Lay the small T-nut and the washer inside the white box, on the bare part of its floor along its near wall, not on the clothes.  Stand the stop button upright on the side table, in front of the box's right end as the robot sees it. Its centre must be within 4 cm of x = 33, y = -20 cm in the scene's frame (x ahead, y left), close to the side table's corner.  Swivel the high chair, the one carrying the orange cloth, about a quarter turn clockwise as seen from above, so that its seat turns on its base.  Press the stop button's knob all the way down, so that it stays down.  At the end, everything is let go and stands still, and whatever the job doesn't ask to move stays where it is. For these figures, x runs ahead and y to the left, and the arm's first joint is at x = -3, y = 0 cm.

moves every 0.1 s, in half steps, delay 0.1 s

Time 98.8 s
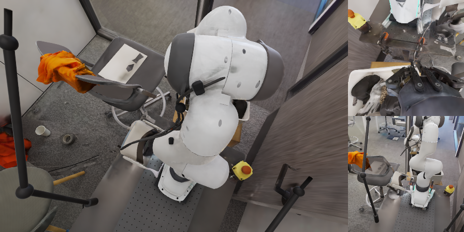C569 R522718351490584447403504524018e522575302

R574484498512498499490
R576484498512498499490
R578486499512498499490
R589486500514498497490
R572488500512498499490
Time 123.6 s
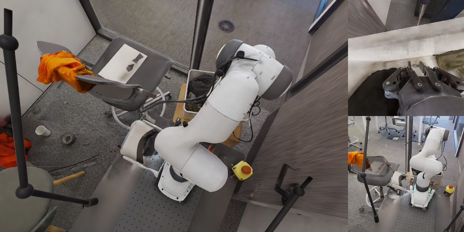C569 R574777351496593464404506528034e555610327

R489322499
R483360490
R480360486504502507500
R479360481502502508500
R481346482502502510500
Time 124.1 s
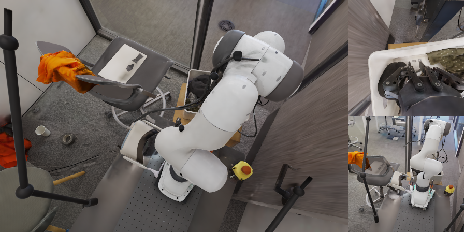C569 R576752353497593463405509529034e547592317

R488334468502506510500
R492330452502510510500
R499348416501518512500
R505370387500524515500
R505412379500528516537
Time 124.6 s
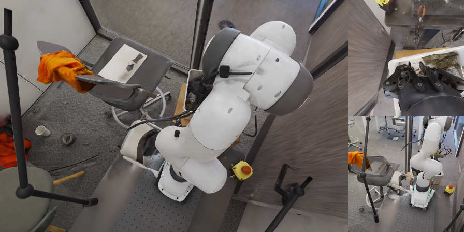C569 R578724345491591460407507537034e538579302

R505446381500528516537
R504470392501526514535
R497484420503518512525
R496490427503518512516
R498488424503520512507
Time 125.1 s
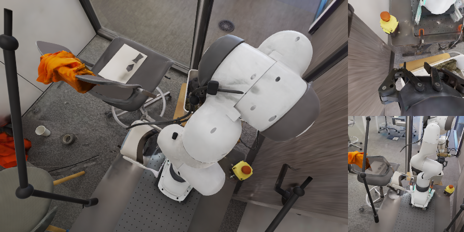C569 R582717326480589458414504551071e535574291

R501488415501524514500
R501488430503520512500
R503488429505520511500
R502488427505522511500
R504488419503524512500
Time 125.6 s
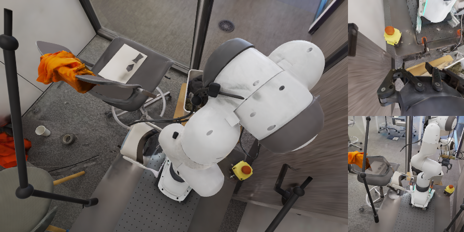C569 R585715311470586458422503562071e536573287

R502490434505520511500
R504490433505520511500
R503490431505522511500
R507488422503524512500
R509488438504520509500
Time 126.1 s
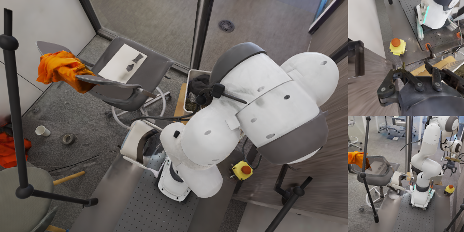C569 R587714295460582460431502573071e537573284

R513490435504520509500
R515490436504518507500
R517492436504518507500
R518494442504516507500
R516498457504512507500
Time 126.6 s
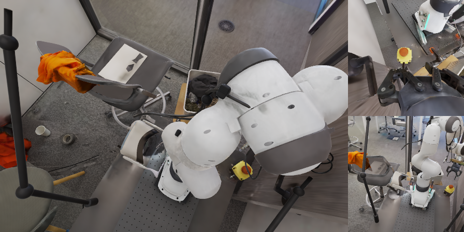C569 R589712282452580465442501581071e539573281

R512506466504508507500
R508512473503506505500
R506516476503504505500
R507516478503504505500
R507516480503504503500
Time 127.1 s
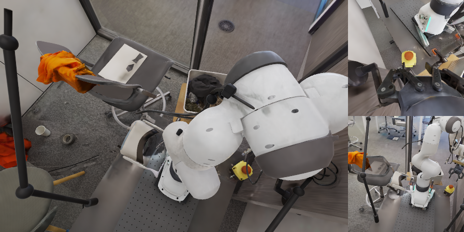C569 R589712276448579467447501585071e541574279

R510514481
R510514481505502503500
R510514481
R511512485
R512510489
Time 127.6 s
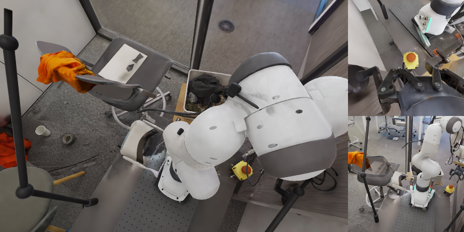C569 R589714273446578468449500586071e542574279

R511510495
R512508497
R510508498
R508508500
R504506501
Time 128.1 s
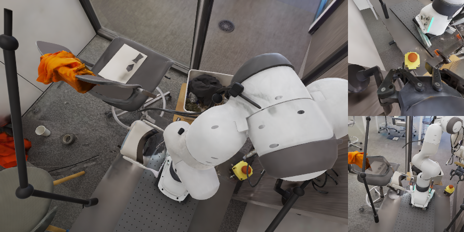C569 R590714272446578468448499585071e543575279

R501504504
R499502504
R499500504
R499500504
R499500504
R497500505
R497500505
R497500505
R499500504
hold
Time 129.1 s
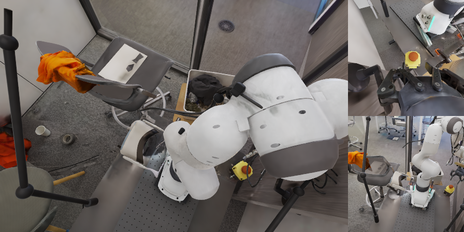C569 R590715272446578469448498585071e544575279

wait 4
R488510493
R474520486
R474518486
R468524481
R468522479
